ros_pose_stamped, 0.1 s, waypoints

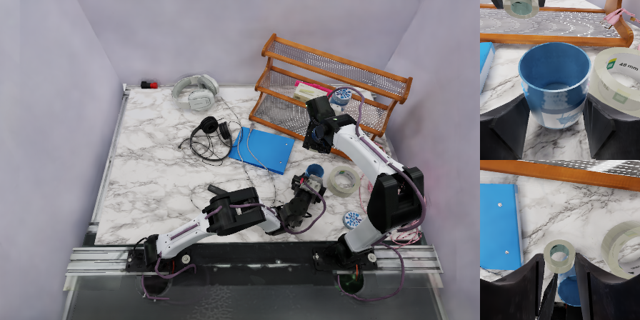R 355 -228 130, 48 -17 -86, -33 -94 0, 34. L 271 -228 48, 88 -48 5, -48 -87 7, 61. Camera -167 45 956, 49 -1 -87, -1 -100 1
right_pose: {position: {x: 0.3545, y: -0.2280, z: 0.1303}, orientation: {x: 0.950, y: -0.162, z: 0.262, w: 0.047}}
right_gripper: {position: 0.0338}
left_pose: {position: {x: 0.2711, y: -0.2276, z: 0.0483}, orientation: {x: 0.672, y: -0.148, z: 0.696, w: 0.203}}
left_gripper: {position: 0.0606}

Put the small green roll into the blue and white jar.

right_pose: {position: {x: 0.3095, y: -0.2275, z: 0.1403}, orientation: {x: 0.973, y: -0.157, z: 0.165, w: 0.032}}
right_gripper: {position: 0.0000}
left_pose: {position: {x: 0.2731, y: -0.2256, z: 0.0223}, orientation: {x: 0.679, y: -0.167, z: 0.692, w: 0.179}}
left_gripper: {position: 0.0198}
